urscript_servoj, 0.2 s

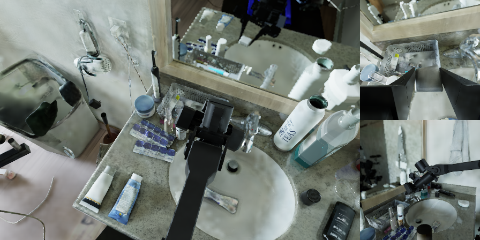R joints 4 105 95 -30 -7 10, 517 61 160, 75 19 -64, 6 -98 -21, 37. Camera 153 1 755, 47 21 -86, 40 -92 0
servoj([0.0744, 1.8241, 1.6555, -0.5307, -0.1307, 0.1695])
rq_move(144)

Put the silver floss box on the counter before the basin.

servoj([0.0343, 1.5961, 1.3791, -0.5176, -0.1325, 0.1476])
rq_move(161)
